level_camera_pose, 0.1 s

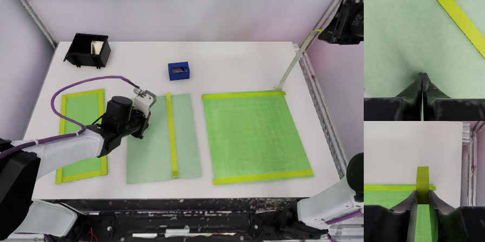R 395 392 466, -8 56 83, 100 3 8, 16. L -126 686 335, 41 67 62, 83 0 -55, 0. Camera 709, 1 89 45, 100 -1 0
R599598367492556583600503508016 L468671334541567562583500445000

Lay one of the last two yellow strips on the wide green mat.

R601593368492551586600500509000 L467675331539572557583500445000
